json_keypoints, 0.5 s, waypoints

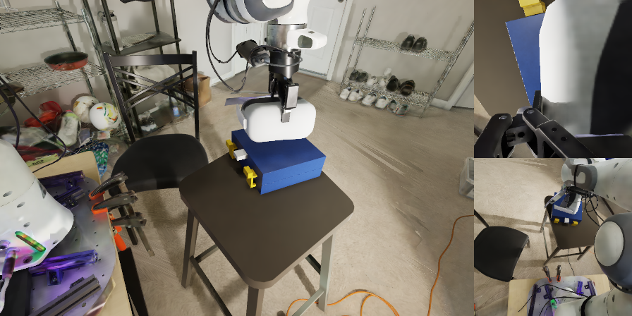R 622 -73 127, -1 -12 -99, 35 93 -12, 76. Camera 223 -494 441, 41 65 -64, 86 -52 3
{"arm": {"points": [623.9, -58.2, 246.4, 605.6, -117.9, 133.3, 638.9, -28.4, 121.5]}}

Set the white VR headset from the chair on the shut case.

{"arm": {"points": [638.2, -63.1, 236.3, 626.3, -100.4, 119.4, 644.0, -47.4, 114.2]}}
